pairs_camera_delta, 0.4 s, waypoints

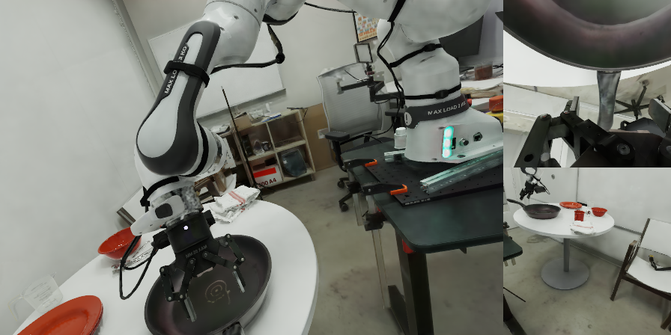R -56 243 425, 44 87 -23, 88 -38 26, 89. Camera 445, -30 -90 -31

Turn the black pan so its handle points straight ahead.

position x=+6 y=+17 z=-5 rotation rx=-0.2 ry=-0.3 rz=-0.1 grip=-14
